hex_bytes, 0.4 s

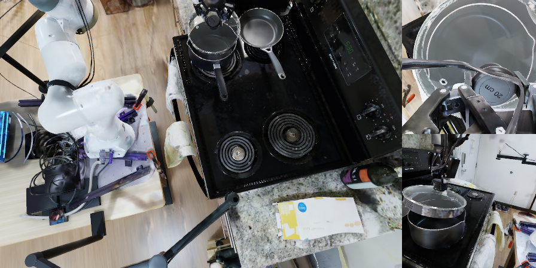R 48 698 650, 5 99 11, 98 -2 -20, 54. Camera 961, 0 96 29, 100 0 0

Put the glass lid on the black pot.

7FD8048017FB806801D96
